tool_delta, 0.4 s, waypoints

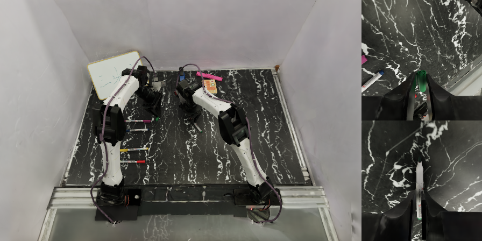R 34 938 559, -8 99 13, 83 -1 55, 9. L -135 847 544, 51 86 -6, 79 -50 -37, 13. Camera 954, -3 86 51, 100 3 0

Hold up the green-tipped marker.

R504467447513509519491 L500500500500500500487
